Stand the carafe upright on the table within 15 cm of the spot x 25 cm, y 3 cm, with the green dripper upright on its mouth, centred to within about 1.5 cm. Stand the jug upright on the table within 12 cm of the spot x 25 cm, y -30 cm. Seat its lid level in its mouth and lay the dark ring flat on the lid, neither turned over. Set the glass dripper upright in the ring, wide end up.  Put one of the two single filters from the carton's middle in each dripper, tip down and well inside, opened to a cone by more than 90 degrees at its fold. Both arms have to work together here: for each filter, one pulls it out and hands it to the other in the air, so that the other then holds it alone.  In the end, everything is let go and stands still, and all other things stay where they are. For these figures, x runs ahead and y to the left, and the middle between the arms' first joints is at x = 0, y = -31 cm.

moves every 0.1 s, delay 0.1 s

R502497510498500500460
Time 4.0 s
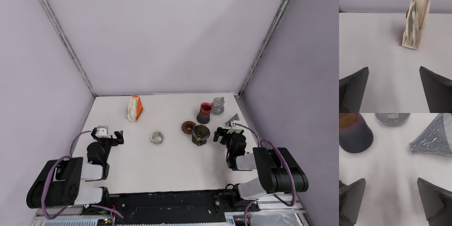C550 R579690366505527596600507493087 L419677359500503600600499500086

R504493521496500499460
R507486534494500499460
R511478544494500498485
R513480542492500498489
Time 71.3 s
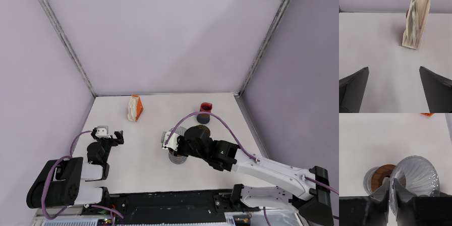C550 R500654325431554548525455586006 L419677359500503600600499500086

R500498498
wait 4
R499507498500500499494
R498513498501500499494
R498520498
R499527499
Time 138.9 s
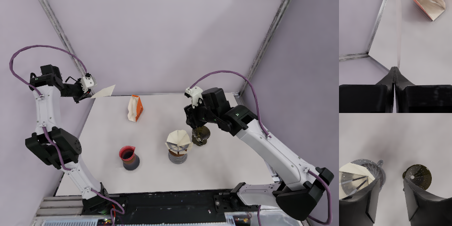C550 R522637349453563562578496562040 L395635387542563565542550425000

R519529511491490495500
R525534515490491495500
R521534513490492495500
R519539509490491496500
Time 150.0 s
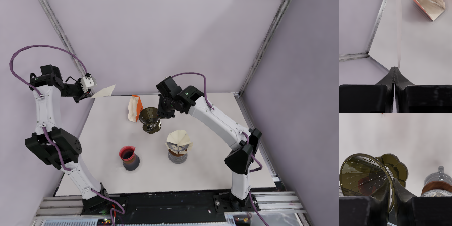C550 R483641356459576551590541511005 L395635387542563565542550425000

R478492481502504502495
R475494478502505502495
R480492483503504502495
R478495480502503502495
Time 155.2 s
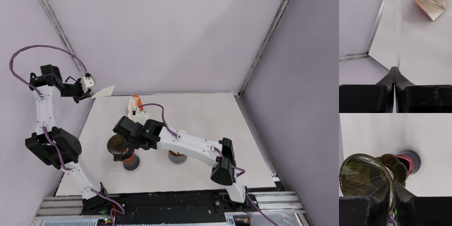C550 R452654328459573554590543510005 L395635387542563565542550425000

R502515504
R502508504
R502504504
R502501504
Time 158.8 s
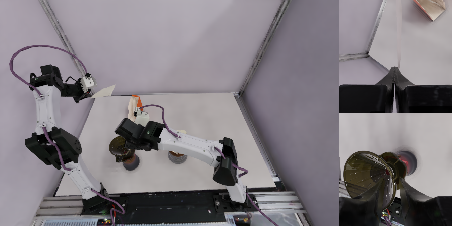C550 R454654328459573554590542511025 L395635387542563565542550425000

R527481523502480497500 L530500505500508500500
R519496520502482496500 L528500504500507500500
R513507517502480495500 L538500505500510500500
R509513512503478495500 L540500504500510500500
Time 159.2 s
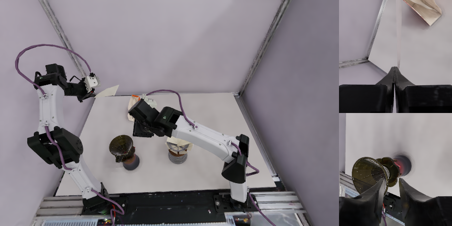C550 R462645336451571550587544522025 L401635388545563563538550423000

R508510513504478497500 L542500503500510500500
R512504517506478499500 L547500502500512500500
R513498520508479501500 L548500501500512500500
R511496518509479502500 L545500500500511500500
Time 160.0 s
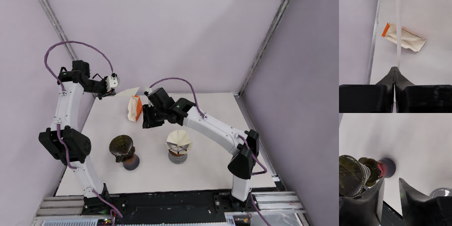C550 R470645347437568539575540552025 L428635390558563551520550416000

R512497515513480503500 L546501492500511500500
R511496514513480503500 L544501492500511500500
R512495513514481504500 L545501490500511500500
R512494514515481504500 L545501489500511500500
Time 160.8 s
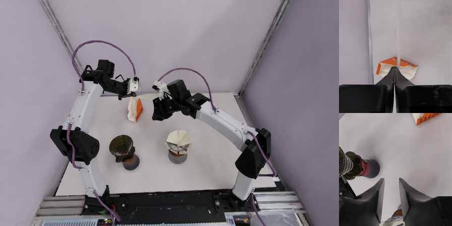C550 R479642358423556532555530578025 L457635385569563536499551414000

R513494510517483504500 L518501493500505499500
R513492510519482504500 L506501498
R518492512522480504500
R523491514524480505500
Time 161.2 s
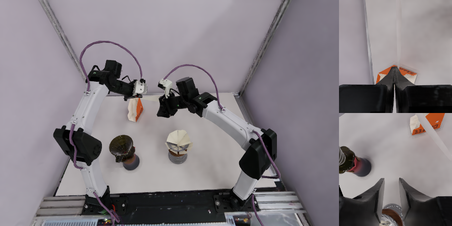C550 R484639362417548530543519588025 L463635383570563532494551414000

R523491512526480505500
R521490509527480505500
R519489506527480505500
R520488505528481505500
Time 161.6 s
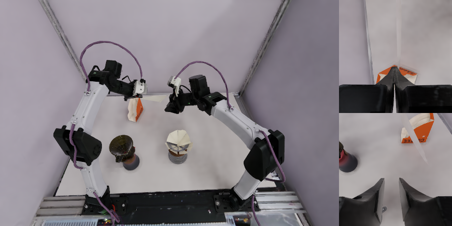C550 R493636367412538528531501595025 L463635383571563532494551414000

R521489504528482504500
R521490503528483504500
R520490501528483504500
R518492499527484504500
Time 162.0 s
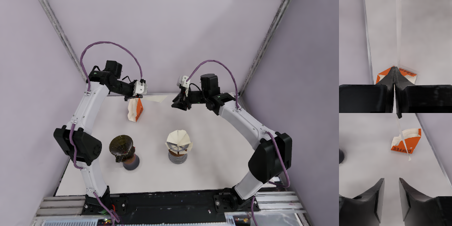C550 R501631370407527525519479596025 L464635383571563532494550414000

R512496498520487503500
R502498498520488502500
R495499500520488502500
R490503500515490502500
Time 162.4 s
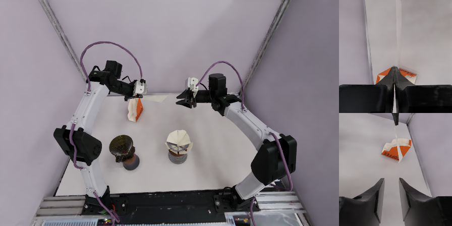C550 R505627371404519521512459591025 L464635383571563532494550414000

R488506501510492501500
R487509501504494500500
R487513502501496500500
R486516502499496499500
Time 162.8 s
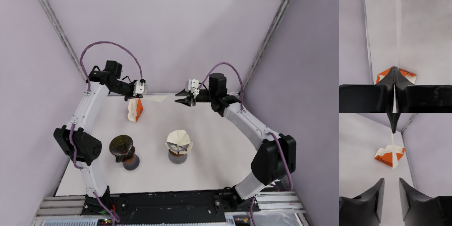C550 R503625371403515519509449585025 L464635383571563532494550414000

R485517504498497499500
R488519505497498499500
R491519506497499499500
R494518507497499499500
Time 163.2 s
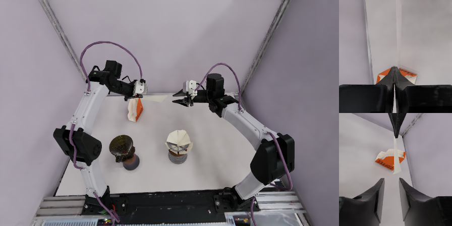C550 R500624370402514517507447584025 L464635383571562532494551414000

R496518507496500499500
R496520506495499498500
R496520506495500498500
R496519505495500498500
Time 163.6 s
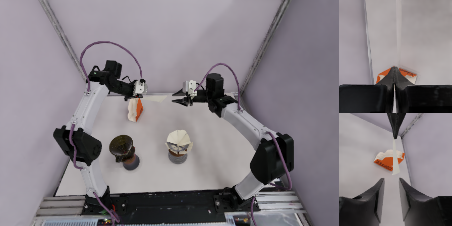C550 R500625371402514517507446584025 L464635383571562532494551414000

R498513502497500499500
R499506499
R500503499
R500502499
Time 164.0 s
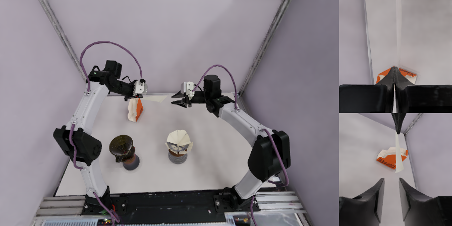C550 R499629372403515516506449586025 L464635383571562532494551414000

hold
hold
hold
R500498500
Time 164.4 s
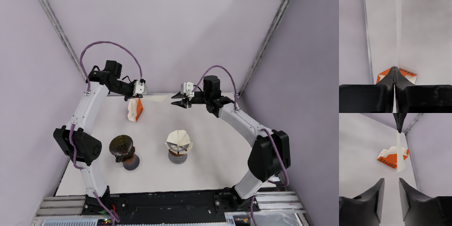C550 R499629372403516516506450586025 L464635383571562532494551414000

R501498500
R500498499
R497497504
R494496508
R491495512
R490493515
R492492514
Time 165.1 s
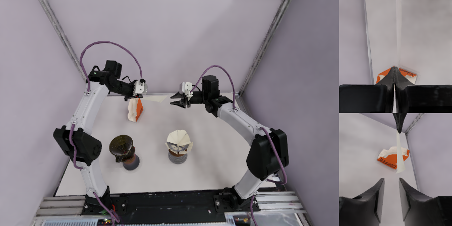C550 R497630373403516516506450586025 L464635383571562532494551414000

R493491510
R493492508
R492493507
R491494507
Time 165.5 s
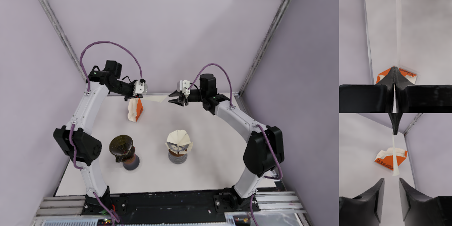C550 R495629375403516516506449586025 L464635383571562532494551414000

R491496506
R492495506
R495494505
R497492505
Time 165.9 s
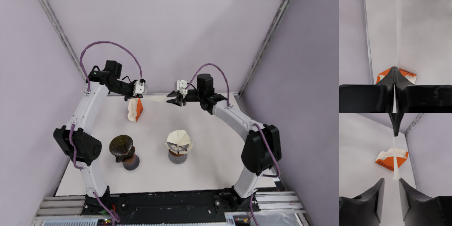C550 R493630376403516516506450587025 L464635383571562532494551414000

R499492505
R499491505
R499491504
R499493503
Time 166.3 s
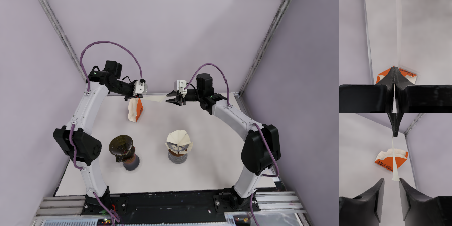C550 R492630376403516516506450586025 L464635383571562532494551414000

R500497502
R500501501
R500502500
R500502500
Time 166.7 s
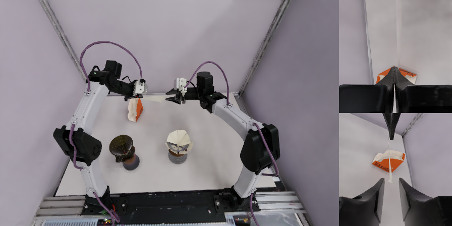C550 R492628377403515516506449586025 L464635383571562532494551414000

hold
hold
hold
R500500500499500500475
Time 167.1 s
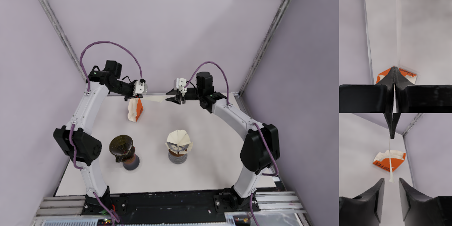C550 R492628377403516516506449586025 L464635383571562532494551414000

R500500500500500500475
R500500500500500500483
hold
hold
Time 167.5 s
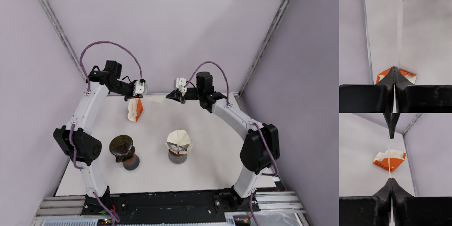C550 R492628377403516517506449586000 L464635383571563532494550414000

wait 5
L500500500500500500540
L500500500500500500540
L500500500500500500533
hold
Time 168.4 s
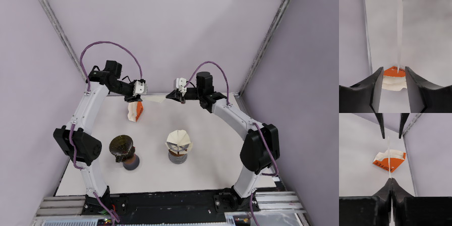C550 R492628377403516517506449586000 L464635383571563532494550414038

hold
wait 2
L504506495
L507512489
L510515484
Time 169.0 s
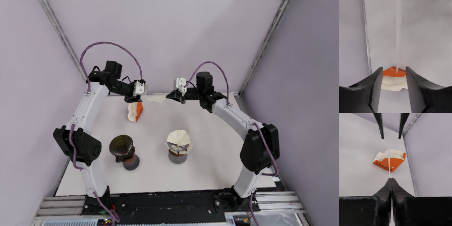C550 R492628377403516517506449586000 L464637382571563531494549413039

L510509485503499500500
L512503486505499500500
L510502487505499500500
L510503488504498500500
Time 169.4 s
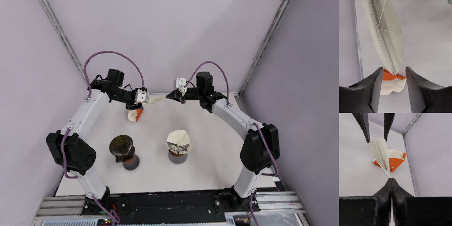C550 R492628377403516517506449586000 L466642375572563529493548412039

L510504490503498500500
L509503495503498501500
L509502497503498501500
L508501498502498501500
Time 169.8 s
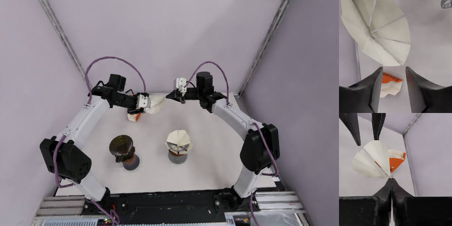C550 R492628377403516517506449586000 L468644370572563530493549413039

L508502497
L507500498
L508501499
L508501498
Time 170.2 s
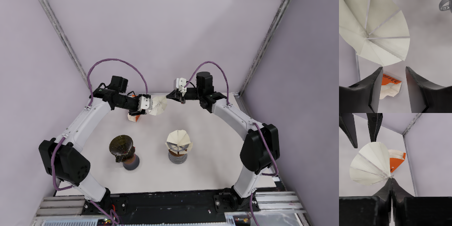C550 R492628377403516516506449586000 L470644369572563530494549413039

L509501498
L508501498
L505499501
L503499502502498501500
